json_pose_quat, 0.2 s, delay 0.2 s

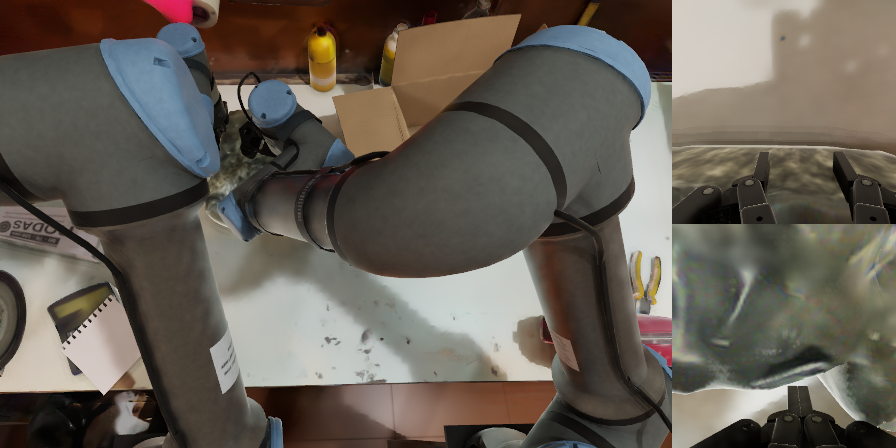R 602 54 84, 20 -11 -97, 93 -29 23, 1. L 676 248 73, 0 0 -100, 98 -20 0, 45. Camera 72 8 908, 44 -3 -90, -2 -100 2
{"right": {"position": [0.602, 0.054, 0.084], "rotation": [0.105, 0.802, 0.586, 0.051], "gripper": 0.001}, "left": {"position": [0.676, 0.248, 0.073], "rotation": [0.000, 0.773, 0.634, -0.003], "gripper": 0.045}}

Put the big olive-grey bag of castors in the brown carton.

{"right": {"position": [0.602, 0.054, 0.091], "rotation": [0.106, 0.722, 0.683, 0.042]}, "left": {"position": [0.677, 0.252, 0.074], "rotation": [0.001, 0.774, 0.633, -0.004], "gripper": 0.046}}
